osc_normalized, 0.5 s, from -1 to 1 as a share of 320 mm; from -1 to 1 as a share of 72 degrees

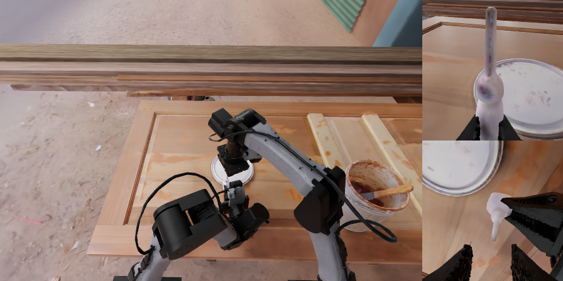R 331 19 172, 9 9 -99, -90 -41 -12, 33. L 323 20 73, 95 26 -16, 26 -96 -1, 12. Camera -85 70 809, 65 1 -76, 2 -100 0

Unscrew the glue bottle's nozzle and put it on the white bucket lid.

[0.003, 0.011, -0.078, -0.027, 0.035, -0.001, 0.31, 0.000, 0.000, 0.000, 0.000, -0.001, 0.002, 1.00]
